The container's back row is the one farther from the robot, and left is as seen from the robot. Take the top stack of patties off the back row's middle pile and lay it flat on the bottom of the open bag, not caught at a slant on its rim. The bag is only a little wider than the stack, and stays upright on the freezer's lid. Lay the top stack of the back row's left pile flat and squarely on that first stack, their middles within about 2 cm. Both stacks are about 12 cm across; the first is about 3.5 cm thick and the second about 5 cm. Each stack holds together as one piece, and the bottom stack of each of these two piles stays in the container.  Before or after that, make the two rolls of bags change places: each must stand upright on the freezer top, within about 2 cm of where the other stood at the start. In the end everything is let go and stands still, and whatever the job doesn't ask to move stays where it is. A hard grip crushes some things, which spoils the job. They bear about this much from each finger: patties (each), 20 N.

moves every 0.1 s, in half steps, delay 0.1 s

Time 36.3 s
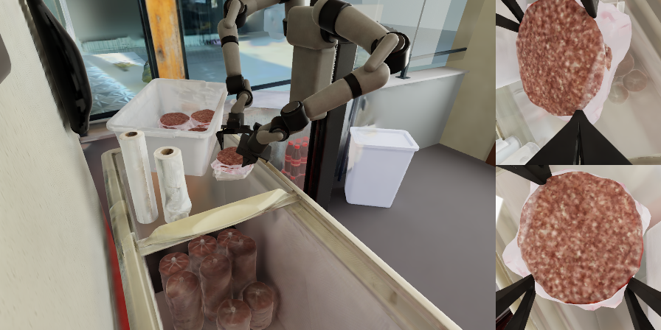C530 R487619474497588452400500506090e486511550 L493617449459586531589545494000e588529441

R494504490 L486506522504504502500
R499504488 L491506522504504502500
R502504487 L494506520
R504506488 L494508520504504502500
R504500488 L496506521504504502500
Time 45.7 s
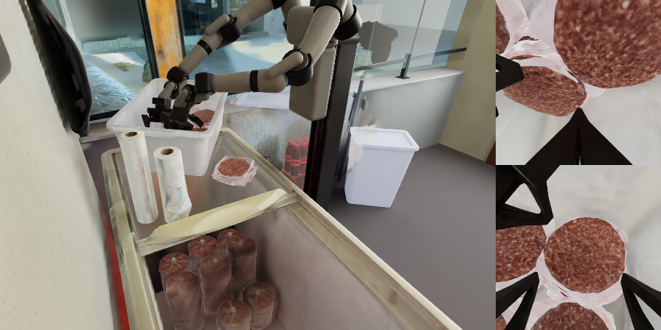C530 R418609488500569428401490490089e480525562 L429609471462591482573517433000e534542463

R492506521 L503504490
R492506521 L503500495
R492506516 L502498496
R494500508
R498500504
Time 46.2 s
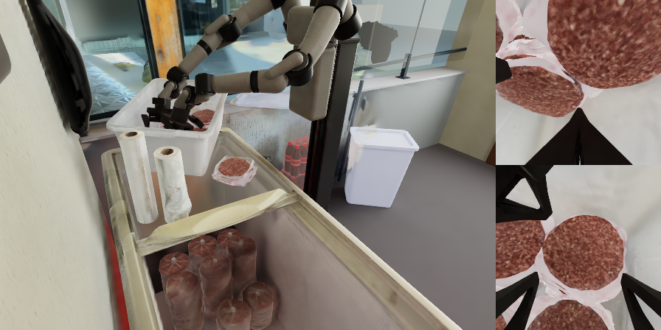C530 R417609489500570428401489489089e480525562 L430610470463591481573516434000e534542463

hold
hold
hold
hold
hold
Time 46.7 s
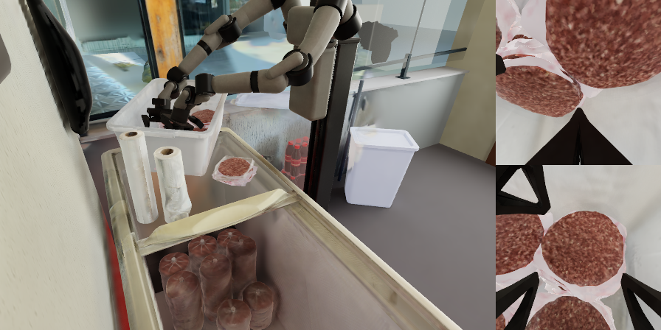C530 R417610490500570429401489490089e480525563 L430610470463591481573516434000e534542463

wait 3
R492514498 L498514495
R484532496 L495530488
R494540495 L496534491
R513538484 L494526504
R514536489e487522520 L490516506
R505528498 L491516504
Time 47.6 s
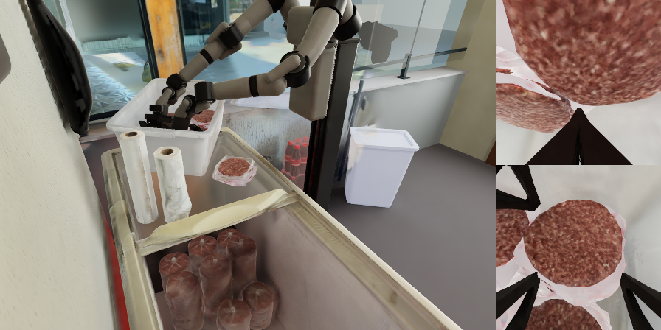C530 R414616489499570429401489490088e482531554 L430618468464591480573515434000e532544465

R501518498 L493510505
R503508490 L489500508
R505498482 L489496512
R508496479 L488496514
R507496486 L490496511
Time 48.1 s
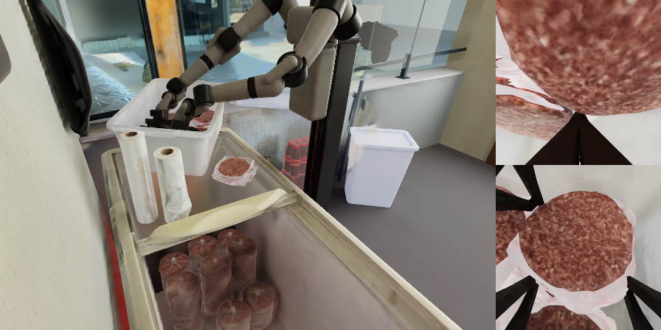C530 R414620488500571430401489490088e480535558 L429620468464591480573515434000e531545467

R507496486 L490494511
R509494482 L490494515
R508492479 L489494517
R511492479 L488492519
R511492479 L486492522
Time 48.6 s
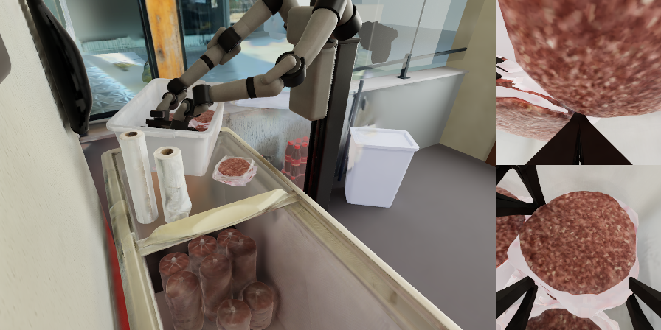C530 R414620488499571430401490491089e480535557 L428620469464591480574515434000e530545468

R515490474 L485492524
R512490477 L486492522
R512490477497496501500 L489490521
R512490477497494501500 L490490520
R512488477496494500500 L491492518
